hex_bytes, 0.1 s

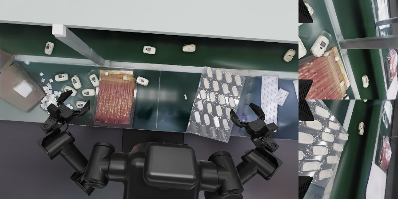R 512 879 -37, -26 58 78, 95 2 30, 108. L -379 891 24, 38 59 71, 88 -1 -47, 108. Camera 1007, 0 100 -1, 100 0 0

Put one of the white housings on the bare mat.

8008008008008008000007907EE7EA8508017C7000
